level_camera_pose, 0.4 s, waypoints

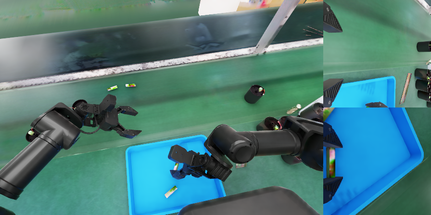R 61 750 144, -40 91 16, 35 -1 94, 57. L -103 676 311, 73 66 18, 24 0 -97, 87. Camera 784, 0 87 50, 100 0 0
R515688286460591516535499594057 L474669328573566518524500403087

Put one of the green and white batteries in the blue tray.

R515692286460591515536500593017 L474669328573566518524500403088
